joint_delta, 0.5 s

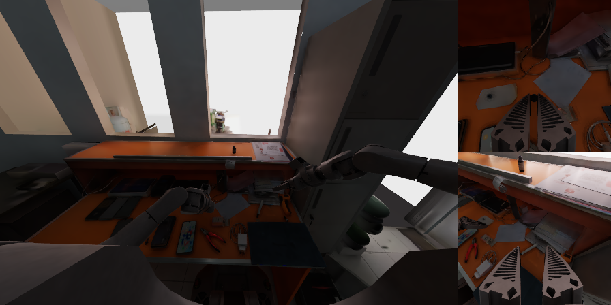R joints -51 -83 -43 -117 77 -44 4, 319 -247 242, 52 37 -77, 57 -82 0, 65. L joints 74 30 28 -107 -71 55 49, 314 140 77, 57 -7 -82, -12 -99 0, 17. Base. Camera -233 24 735, 89 1 -46, 1 -100 0

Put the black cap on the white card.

R500500500500500500500501 L497484445570541499457496 B500500500
